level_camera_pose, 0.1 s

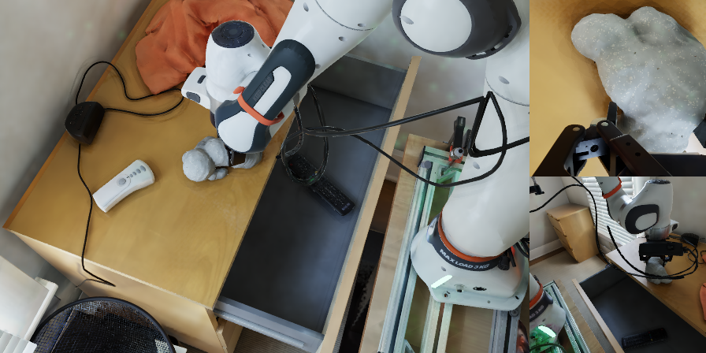R -81 965 567, -8 100 -4, 36 -1 -93, 69. Camera 1001, 0 89 46, 100 0 0
R480741392492600496536499407069

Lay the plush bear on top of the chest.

R479742392492600496535499406088
